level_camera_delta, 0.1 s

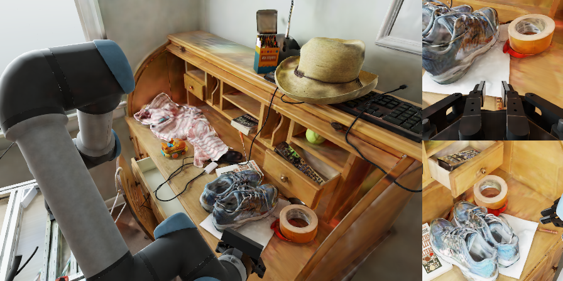R 99 635 362, 37 63 68, 86 4 -51, 24. Camera 856, 0 58 81, 100 0 0

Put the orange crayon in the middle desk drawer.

R502546479505499492501
